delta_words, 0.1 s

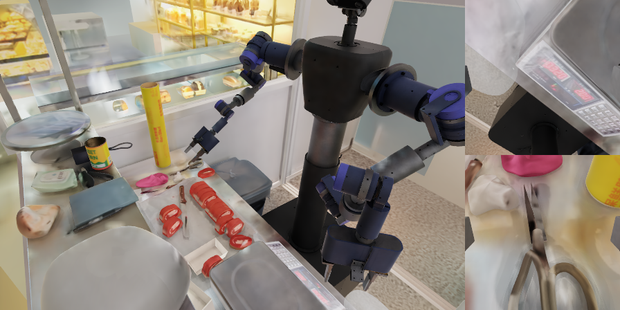R -231 867 1267, -70 59 -40, -50 -1 86, 90. L 296 683 419, -2 100 -1, -97 -2 23, 90. Camera 948, 0 56 83, 100 0 0

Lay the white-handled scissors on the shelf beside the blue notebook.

R left 2 down 4 near 2 tipaway 0 close 40 L tipaway 0
